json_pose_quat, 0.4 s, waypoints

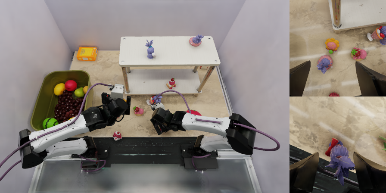R 132 -106 46, 37 20 -91, 51 -86 2, 68. L 213 137 199, 85 -11 -51, -14 -99 -2, 86. Camera -167 9 954, 49 -1 -87, -1 -100 1
{"right": {"position": [0.132, -0.106, 0.046], "rotation": [0.047, -0.942, -0.258, -0.211], "gripper": 0.068}, "left": {"position": [0.213, 0.137, 0.199], "rotation": [0.024, 0.867, -0.066, 0.494], "gripper": 0.086}}

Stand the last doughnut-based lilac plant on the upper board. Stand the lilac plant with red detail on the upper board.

{"right": {"position": [0.121, -0.111, 0.142], "rotation": [0.056, -0.925, -0.221, -0.304], "gripper": 0.077}, "left": {"position": [0.185, 0.168, 0.138], "rotation": [-0.001, 0.858, -0.010, 0.513]}}
